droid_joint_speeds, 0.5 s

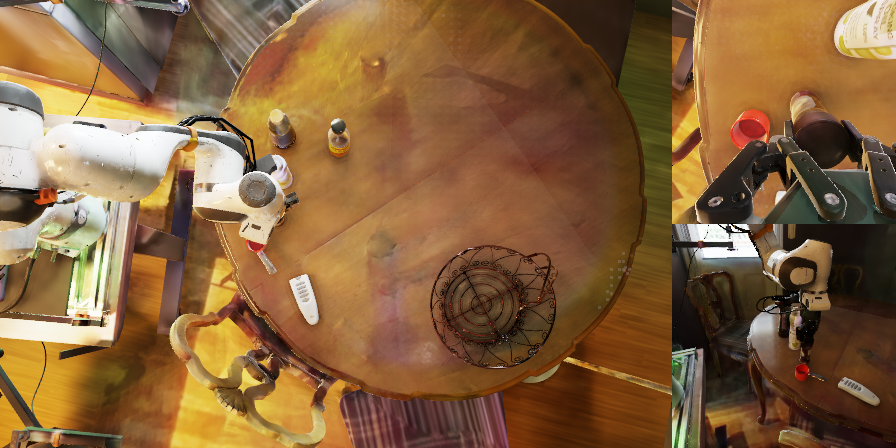R joints 19 17 -12 -135 5 151 61, 502 59 100, -3 1 -100, 86 51 -2, 49. Camera 676 -109 1444, -1 12 -99, 100 9 0

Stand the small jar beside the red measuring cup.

[-0.01, 0.00, 0.01, -0.01, -0.01, 0.01, 0.01, 0.89]
